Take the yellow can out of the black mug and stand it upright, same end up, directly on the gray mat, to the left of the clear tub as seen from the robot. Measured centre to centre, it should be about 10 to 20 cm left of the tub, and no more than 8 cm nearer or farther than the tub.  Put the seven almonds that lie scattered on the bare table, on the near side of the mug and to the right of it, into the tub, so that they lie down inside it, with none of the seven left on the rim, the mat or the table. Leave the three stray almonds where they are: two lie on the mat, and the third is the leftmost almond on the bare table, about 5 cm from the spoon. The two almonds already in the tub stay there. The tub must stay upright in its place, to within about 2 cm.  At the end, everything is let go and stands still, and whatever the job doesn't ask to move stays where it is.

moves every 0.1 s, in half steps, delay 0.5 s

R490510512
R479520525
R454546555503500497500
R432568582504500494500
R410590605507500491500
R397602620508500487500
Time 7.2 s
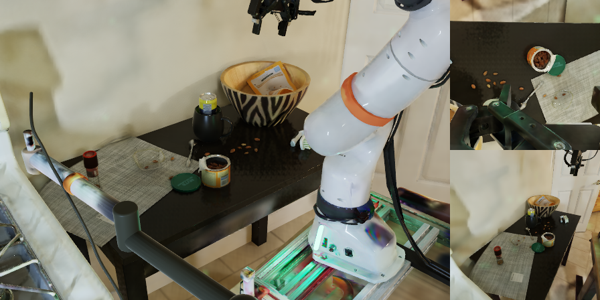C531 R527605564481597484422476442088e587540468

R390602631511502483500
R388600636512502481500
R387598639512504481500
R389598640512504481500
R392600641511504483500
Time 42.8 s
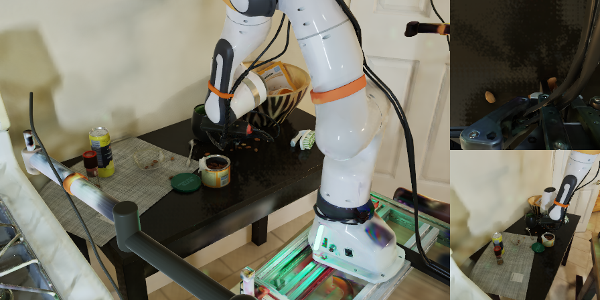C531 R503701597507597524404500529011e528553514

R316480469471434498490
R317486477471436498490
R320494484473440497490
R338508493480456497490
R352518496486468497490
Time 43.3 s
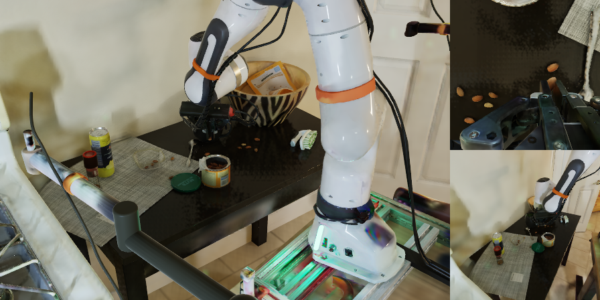C531 R478689586501599514400500506011e530549508

R389548504492482496490
R417572507495490498490
R454584513497496497490
R474584516
R482564519
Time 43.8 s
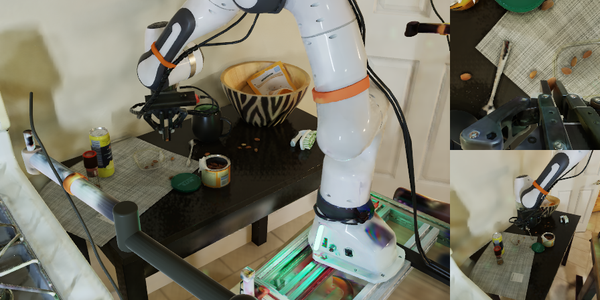C531 R450687579499600502403499476011e523555511

R483544519
R485520516
R484506514
R484498514
R485496512
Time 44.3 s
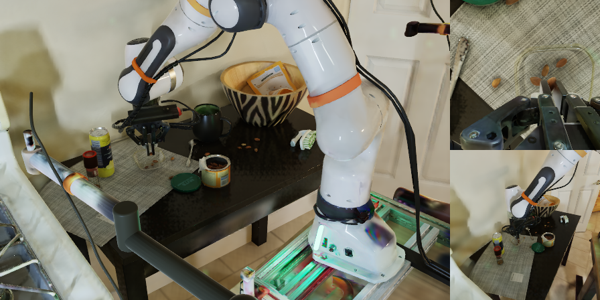C531 R443701578501600500404501473011e514564515

R485496512
R487498511
R489498510
R494500506
R497502503
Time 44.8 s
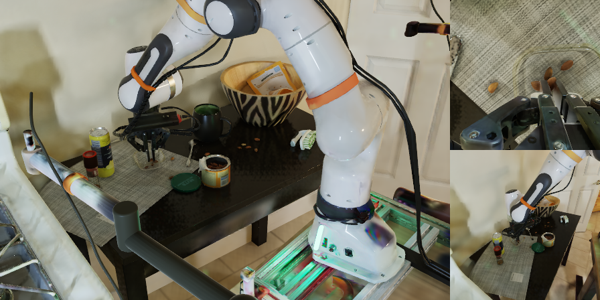C531 R442704579501600500404501473011e512567516

hold
hold
hold
hold
hold
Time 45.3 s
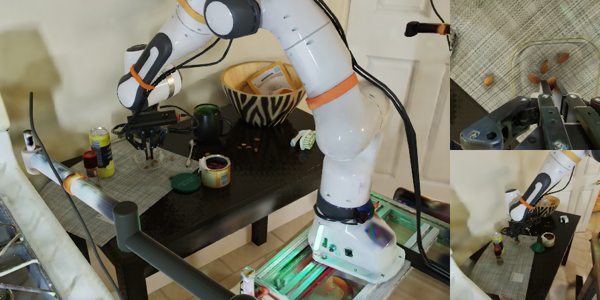C531 R441703580500600500404500472011e512568517

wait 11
R501498497500500500514
R502498499500500500511
R502498499500500500511
hold
hold
hold
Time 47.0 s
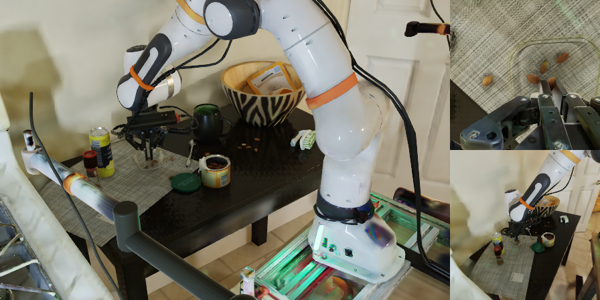C531 R440704580500600500404500472011e512568517

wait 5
R502480499
R504462499
R523436498
R544418499
R594430500505488502500
R633448498510478505500
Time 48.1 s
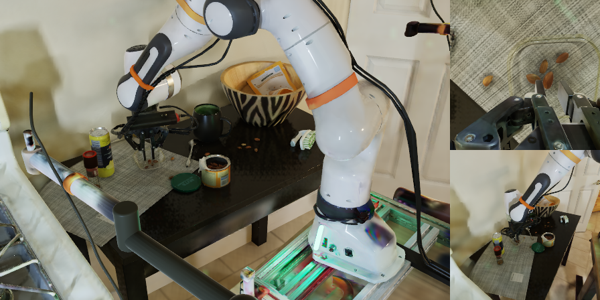C531 R440703580500600500404500472022e513567517

R670474498521456511500
R689488500530438519500
R689494504536426523500
R644492497530440517500
R616488498526446518500
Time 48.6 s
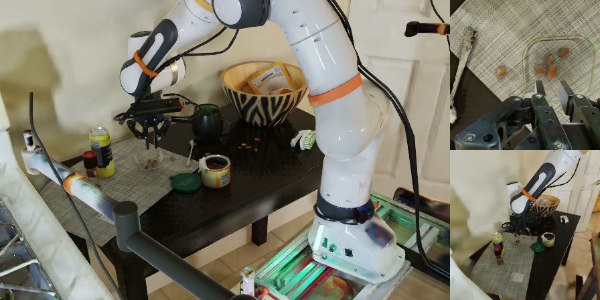C531 R448692581498600500405498469022e520559515

R584484502523454515500
R586484520523458515500
R578486527521468511500
R586488539519470510500
R576490539518474508500
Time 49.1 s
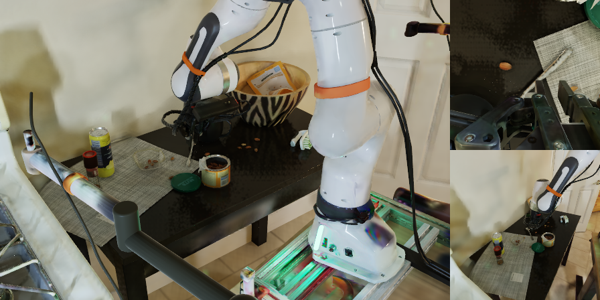C531 R479692584485598512422496437022e537548513

R594490560515482505500
R614492580511490502500
R615502588509496501500
R604512588
R561538576
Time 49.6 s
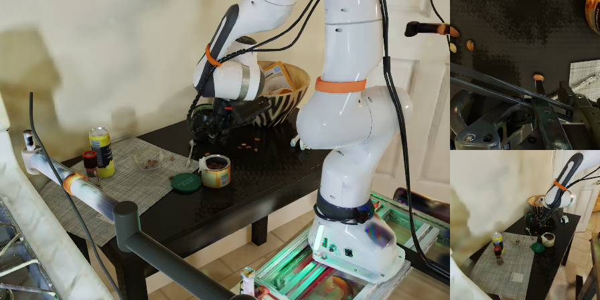C531 R494692587474595516438496421022e549545516

R523562568
R492574554
R479578548
R477568542
R480558539
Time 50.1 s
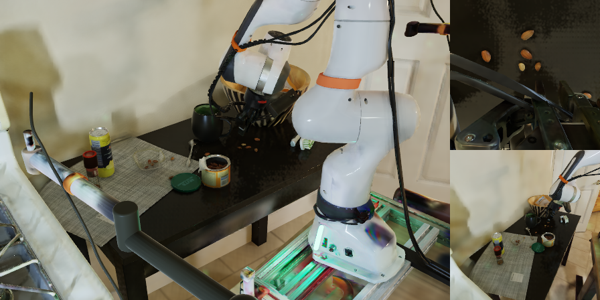C531 R518692600474595519441500419022e559546521

R483544536506498500500
R487534534506498498500
R488526532506498498500
R490520531508498497500
R491516529508500497500
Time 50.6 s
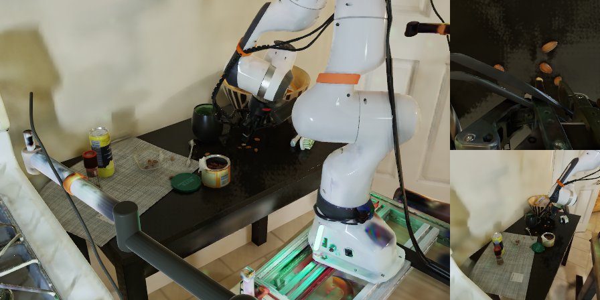C531 R517702603472594517441497419022e561552531

R493516528508500497500
R494514525508500497500
R494514525506500498500
R496512525506498498500
R496510525506498498500
